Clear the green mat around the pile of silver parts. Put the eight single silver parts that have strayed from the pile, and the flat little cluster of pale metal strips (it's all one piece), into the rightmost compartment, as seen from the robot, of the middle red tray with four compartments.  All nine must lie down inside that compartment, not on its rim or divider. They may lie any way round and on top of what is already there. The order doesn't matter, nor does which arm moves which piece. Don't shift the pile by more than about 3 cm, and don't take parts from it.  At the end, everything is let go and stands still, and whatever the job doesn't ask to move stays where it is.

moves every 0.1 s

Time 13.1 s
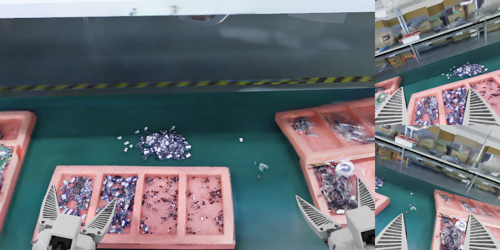C548 R573657344497537593594470515119e554617183 L443656342495535593595532493119e395594201

L502502512498500500460
L504505523496500499460
L505500531497501500460
L505498532497501500460
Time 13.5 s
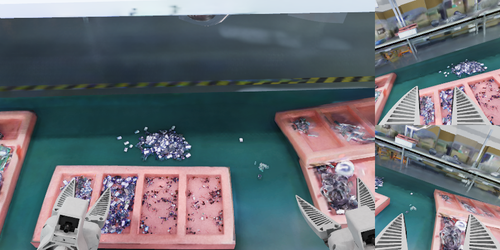C548 R573657344497537593594470515119e554617183 L444660349496542591595529491054e394603209

L504499535496501500460
L504500539496501500475
L502496528499500500491
L501496529499500500500
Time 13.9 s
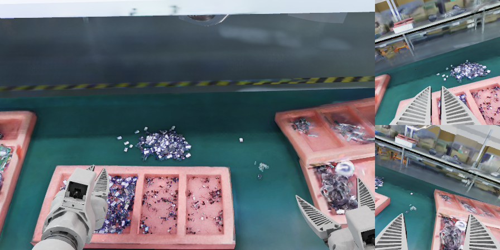C548 R573657344497537593594470515119e554617183 L446662361498548588596526488018e391614224

L504506532495500498500
L500499530
L500497532499500499500
L504507532495500497500
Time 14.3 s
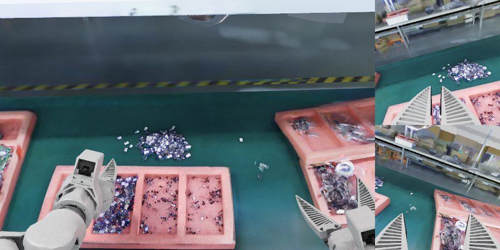C548 R573657344497537593594470515119e554617183 L448665369500553585597522486018e390618237

L500502533496500498500
L500501535497500498500
L502508535496499497500
L501507536496499497500e509510538
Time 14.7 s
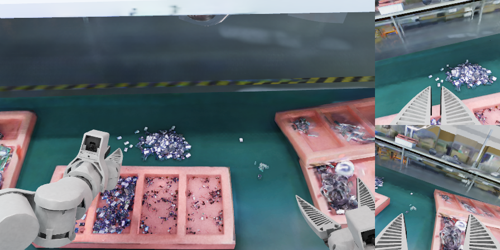C548 R573657344497537593594470515119e554617183 L449671383502561580597516485018e391621254

L501509536496499496500e510509535
L504513534495499495500
L504514532495499495500
L504516528496499495500
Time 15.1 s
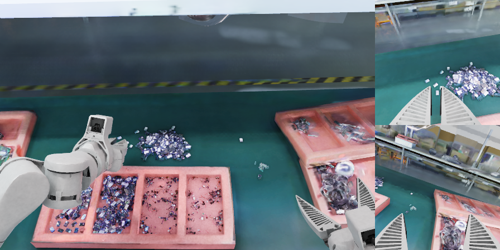C548 R573657344497537593594470515119e554617183 L451678395506566575598508485018e395624266

L502518522496499495500
L501517517496499495500
L501513515498499496500
L501509511499500498500
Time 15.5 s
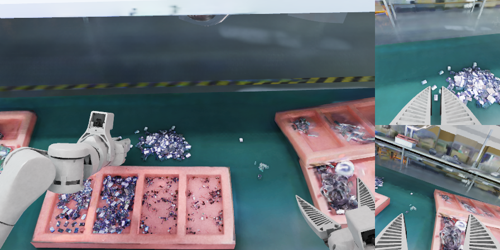C548 R573657344497537593594470515119e554617183 L451685401509569571599502485018e397625272

L501508506
L500508504
L501508502
L500507502
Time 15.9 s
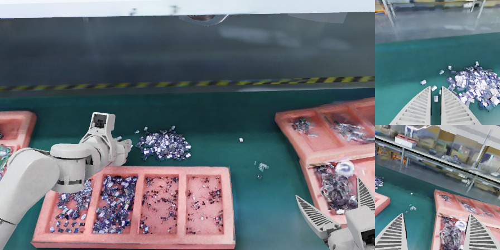C548 R573657344497537593594470515119e554617183 L451688403510569571599502485018e398626273

L500507501
L500506501
L501506500
L501506500
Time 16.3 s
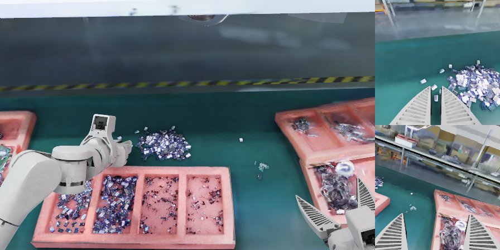C548 R573657344497537593594470515119e554617183 L451690403510569571599502485018e398626273

L501506501
L500504501
hold
hold
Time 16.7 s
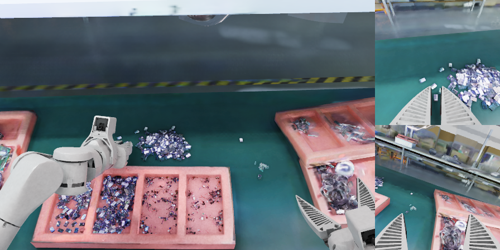C548 R573657344497537593594470515119e554617183 L451691403510569571599502485018e398626273

hold
L500502500
L500505500
L500505499
L500505499
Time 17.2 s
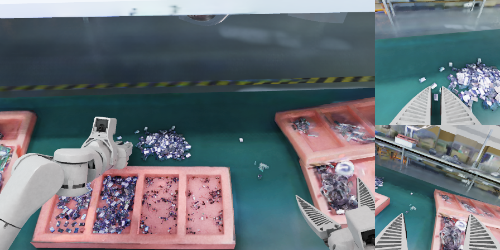C548 R573657344497537593594470515119e554617183 L451692403510569572599502485018e398626273

L500505500
L500504499
L500502499
L500502499
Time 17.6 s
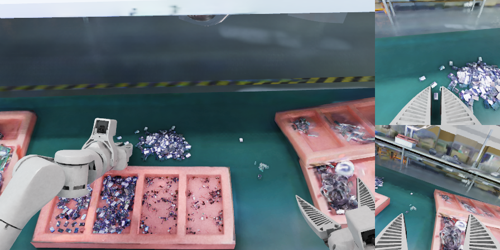C548 R573657344497537593594470515119e554617183 L451693403510569571599502485018e398626272

hold
L500502500
L500502500
L500502500
hold
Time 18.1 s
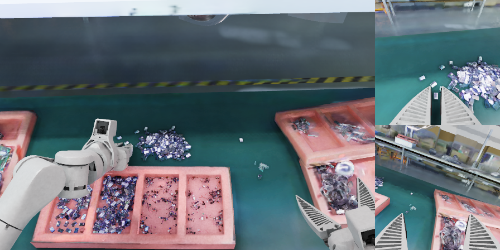C548 R573657344497537593594470515119e554617183 L451694403510569571599502485018e398627272

L500502500
L500502500
L500502500
L500502500
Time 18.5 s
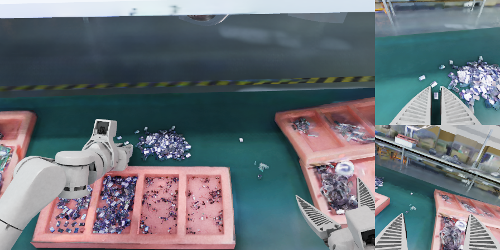C548 R573657344497537593594470515119e554617183 L451694403510569571599502485018e398627272

L500502499
L500503499
L500500500
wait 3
L500501500
L500502500
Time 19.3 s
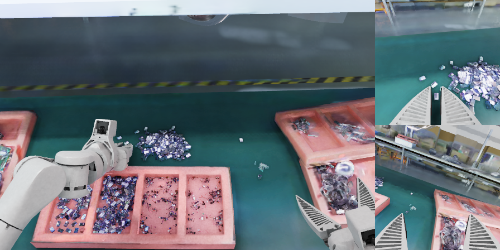C548 R573657344497537593594470515119e554617183 L451694404510569572599502485018e398627272

L500502499500500500482
L500503499500500500482
L500502500500500500494
L500502500500500500494
L500502499500500500494
L500502499
L500502499
L500502499
L500502499
L500502499
L500502499
L500502499
L502492498
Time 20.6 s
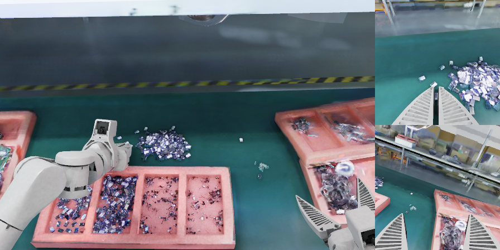C548 R573657344497537593594470515119e554617183 L451694403510569571599501485006e398627272

L505481496
L517471488501504500494
L529468481501508500494
L530478477500509501494
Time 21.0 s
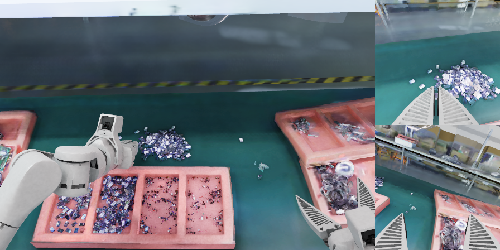C548 R573657344497537593594470515119e554617183 L460684398515569571598501478006e398626272

L528485479500508501494
L525488482500506500494
L525490482501506500494
L528493480501507500494e495493501
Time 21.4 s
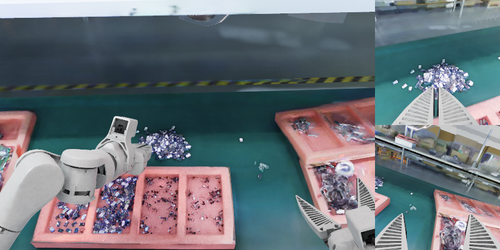C548 R573657344497537593594470515119e554617183 L472680390522569569595501469006e397626272

L527496479500507500494e495491502
L524494483501506500494
L528495481501506500494
L528498480500506500494
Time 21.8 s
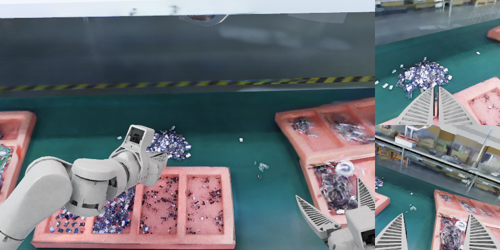C548 R573657344497537593594470515119e554617183 L483679382528569567592502460006e397625272

L528501479500507500494e500498505
L529502479500507500494e500497506
L527500483501506500494
L525502485501505500494
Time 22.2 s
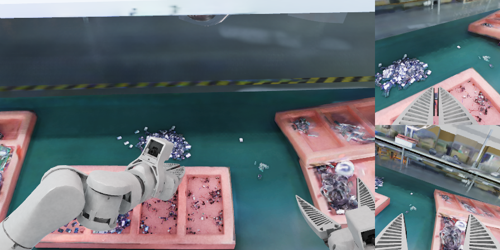C548 R573657344497537593594470515119e554617183 L494681374533570563588502452006e398625274

L522504486501505500494
L519505488500505500494
L516505489500504499494
L511502493e499498502
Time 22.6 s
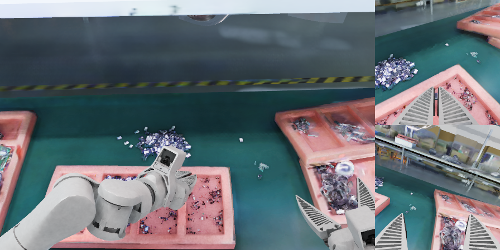C548 R573657344497537593594470515119e554617183 L501684369537570561585502447006e399627274

L509505494e499498502
L505505499
L503504500
L503504499
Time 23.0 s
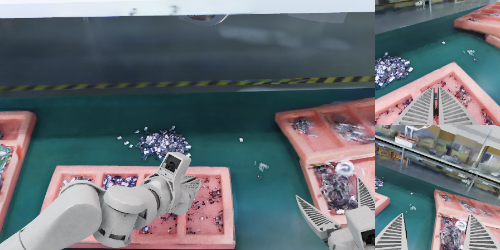C548 R573657344497537593594470515119e554617183 L503686368537569562585502447006e399627275

L504504498
L504504498
L503504499
L503504499
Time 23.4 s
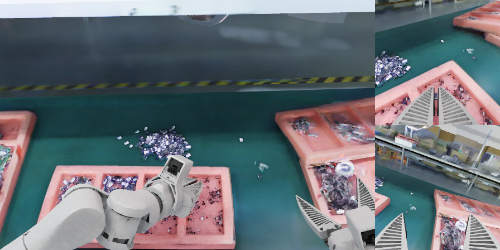C548 R573657344497537593594470515119e554617183 L504688367537569562585502447006e400628275

L503503499
L502502499500501500514
L501501500500501500512
L499500501500500500510
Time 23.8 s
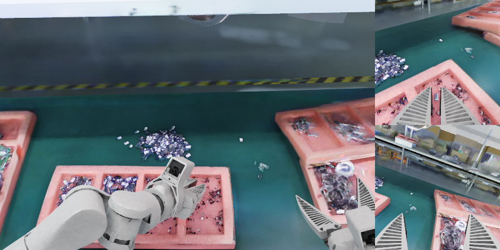C548 R573657344497537593594470515119e554617183 L505688367538569561584501446016e400628275

hold
hold
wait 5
L497490503
L493480506
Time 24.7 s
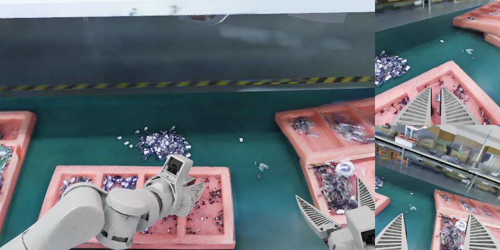C548 R573657344497537593594470515119e554617183 L504686367538570561584501446017e400627275

L485478513500499501500
L479481519500497501500
L477485520500496501500
L476490520499497502500
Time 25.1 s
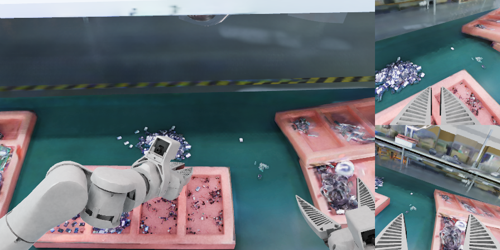C548 R573657344497537593594470515119e554617183 L497679373536570562586501449017e398623277

L473493522498497502500e492479509
L474493523499497501500e491478508
L474495524499496501500
L473497524499496501500
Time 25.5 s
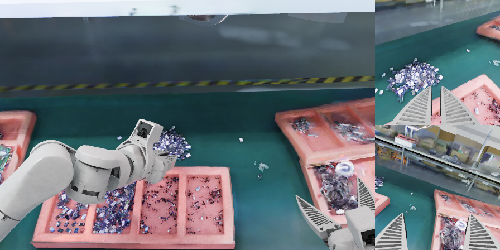C548 R573657344497537593594470515119e554617183 L485677383531572562589501454017e394616280

L475497522499497501500
L473501522499497501500
L472503524499496501500e496485506
L473503522499496501500e497485507
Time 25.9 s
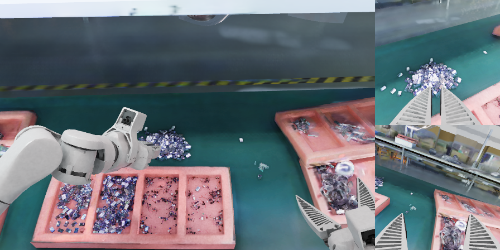C548 R573657344497537593594470515119e554617183 L474678391527574562591501458017e393612281

L474503524499496501500
L474508524499496501500
L476509521499497501500
L480513517498497501500
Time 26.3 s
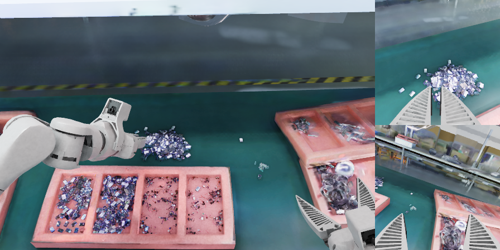C548 R573657344497537593594470515119e554617183 L463681400523575562593502464017e393609283

L483515515498497501500
L487514512
L490512510499499500500
L494508507
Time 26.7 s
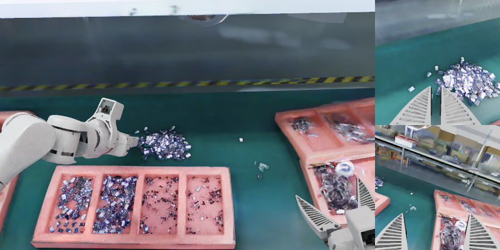C548 R573657344497537593594470515119e554617183 L457687404521577561594502466017e394609285

L497507505
L499508503
L500509501
L500508501
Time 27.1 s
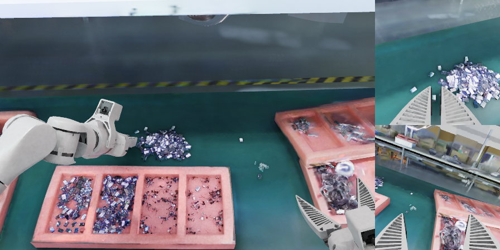C548 R573657344497537593594470515119e554617183 L456689406521576561594502466017e394609286

L501508500
L501507500
L501507500
L501507500
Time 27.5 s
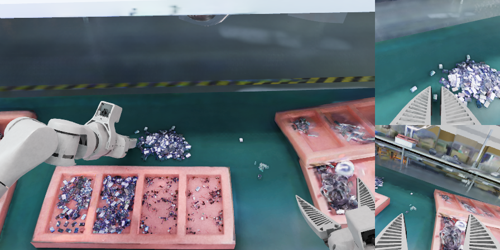C548 R573657344497537593594470515119e554617183 L456691406521576561594502466017e395610286

L501506499
L501504499
L501503499
L501502499
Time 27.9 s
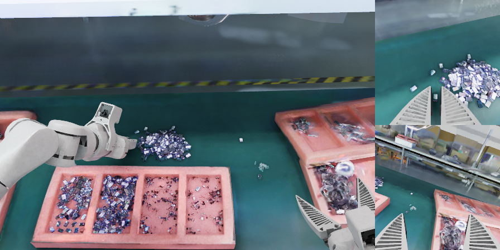C548 R573657344497537593594470515119e554617183 L455692406521576561594501466017e395610286

L502502499
L502502499
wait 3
L500502500
L499504500
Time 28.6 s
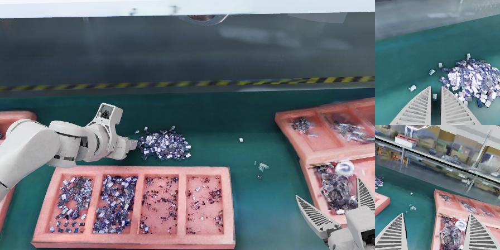C548 R573657344497537593594470515119e554617183 L456693406521576561594502466017e395610286

L499504499
L499504499
L499505500
L499504500500499500483
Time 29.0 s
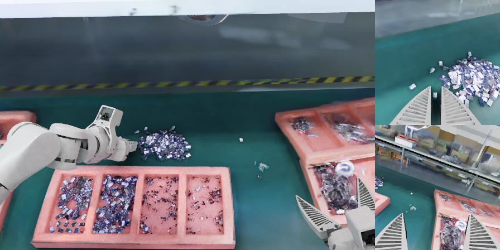C548 R573657344497537593594470515119e554617183 L456694406521576561594502466012e395611286

L499502500500499500483
L499502499500500500494
L500501499500500500494
L500501499500500500494
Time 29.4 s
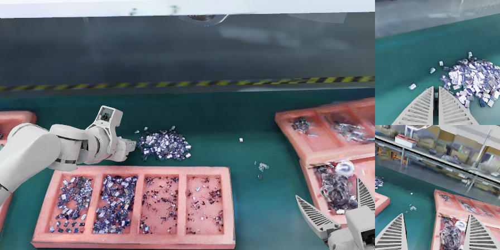C548 R573657344497537593594470515119e554617183 L456695406521576562594502467007e395611285

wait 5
L502491497
L504480495
L514469486500504500494
L524464477500508501494
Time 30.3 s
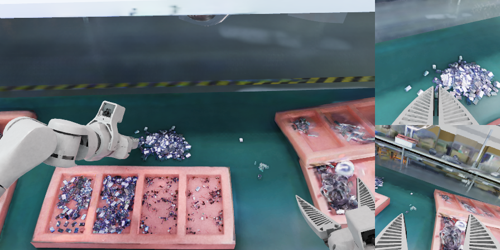C548 R573657344497537593594470515119e554617183 L460686402523576560593501463007e394609284

L525473475500508501494
L524482477500507501494
L523487476500507501494
L524490475500507500494e496491498
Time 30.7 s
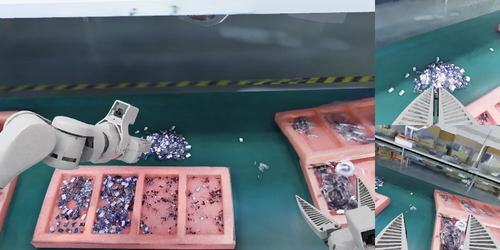C548 R573657344497537593594470515119e554617183 L471679392529577557589501454007e392607283

L524493475500507500494e496491499
L523492478501506501494
L525494477501506500494
L527498474500507500494
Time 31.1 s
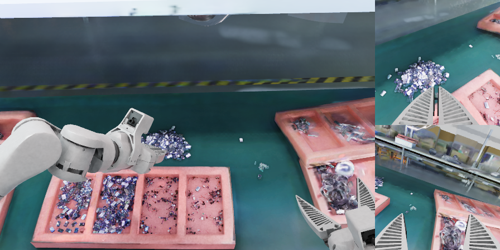C548 R573657344497537593594470515119e554617183 L482677383534576555584502446006e392606283

L527501473499507500494
L527503473499507500494e501498504
L527504473500507501494e501498505
L525500479501506500494
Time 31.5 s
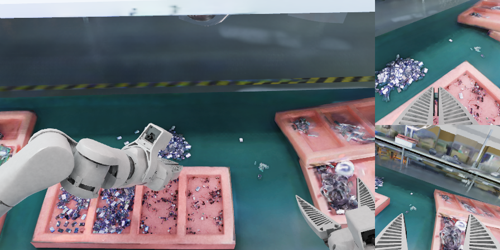C548 R573657344497537593594470515119e554617183 L493679373539577551579501438006e392607284

L525504479501506500494
L522508481500505500494
L518509483500505500494
L513508487500504500494
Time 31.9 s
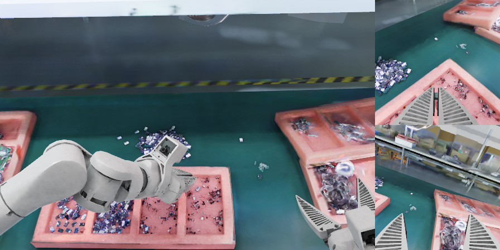C548 R573657344497537593594470515119e554617183 L501682366542576549574502433006e394609285

L511507488500503500494
L508507492e500498502
L505508495e500497502
L501503502
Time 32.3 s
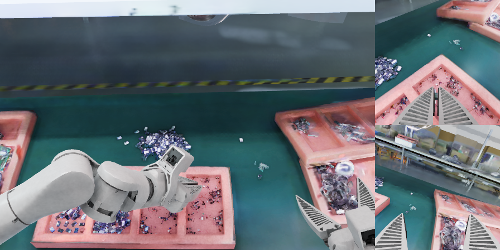C548 R573657344497537593594470515119e554617183 L504685363543577548573502431006e395610286

L502503500
L502504498
L502504498
L502504497
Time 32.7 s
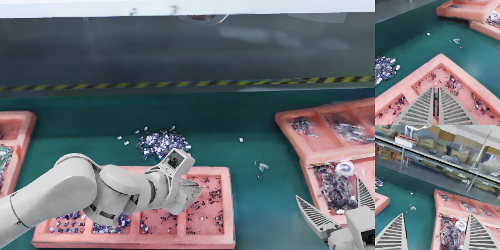C548 R573657344497537593594470515119e554617183 L505687363543577548573502432006e395611286

L502504498
L502504498
L502502498500500500514
L501500499500500500512
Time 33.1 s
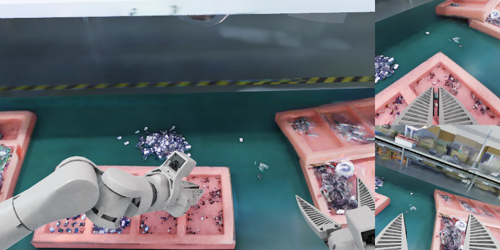C548 R573657344497537593594470515119e554617183 L505688362543576548573502432012e395612285

L501500500500500500510
hold
hold
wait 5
L496490503
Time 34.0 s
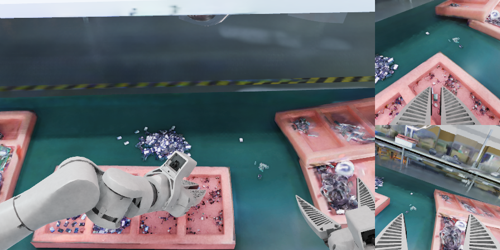C548 R573657344497537593594470515119e554617183 L506688362543577548573501431017e395611286

L492481506
L483479517501501500500
L477482522500503500500
L471484526
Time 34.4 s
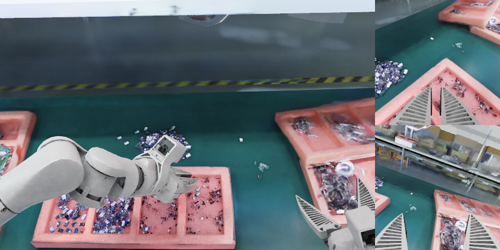C548 R573657344497537593594470515119e554617183 L500681367545577546571500429017e392605285

L479489519
L480493519501501501500
L476494522501503501500
L470493527
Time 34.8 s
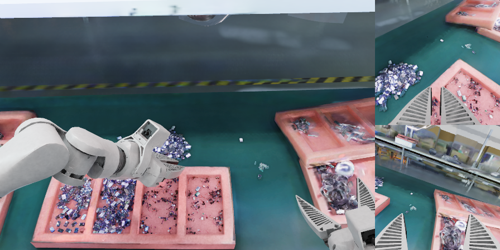C548 R573657344497537593594470515119e554617183 L491678375546577545569501428017e390599284

L479495519501501500500
L481496519500501500500
L477498522500502500500
L472497528501502500500
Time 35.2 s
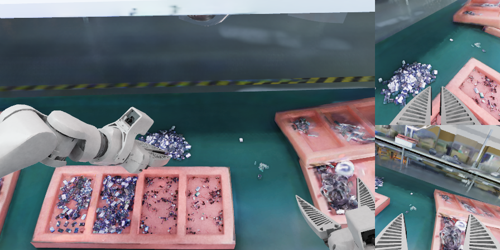C548 R573657344497537593594470515119e554617183 L483678382547577544567501426017e389596284

L481497519
L481497519501501500500
L477501522500502500500
L472500527500502500500
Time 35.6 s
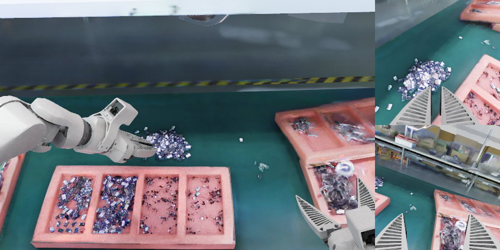C548 R573657344497537593594470515119e554617183 L472679390548577542565501424017e390593286

L483498520
L484500520501502500500
L479505522
L475504527501502499500e506505509
